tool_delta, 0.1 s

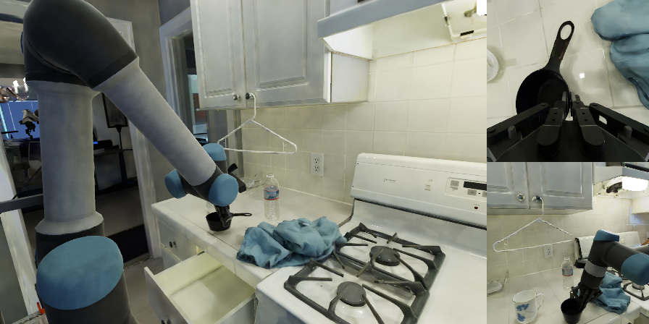R -89 389 794, 4 95 32, 52 25 -82, 4. Camera 443, -1 21 98, 100 6 0

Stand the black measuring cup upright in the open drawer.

R507493477500501500496
